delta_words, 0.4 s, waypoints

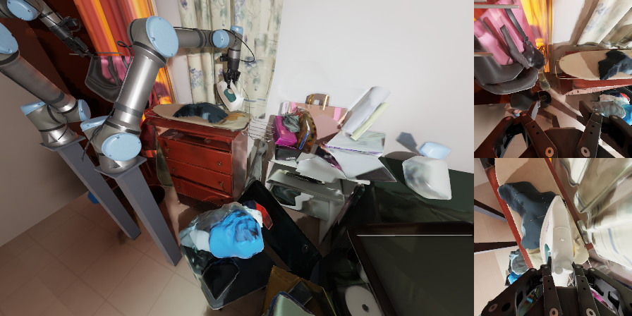R -45 259 1176, -15 98 15, 71 0 70, 36. L -955 81 1202, 22 89 40, 91 -4 -42, 87. Camera 492, -1 60 80, 100 1 0

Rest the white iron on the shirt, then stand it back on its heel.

R right 52 down 16 near 10 tipaway 1 cw 27 tipleft 1 close 36 L open 1
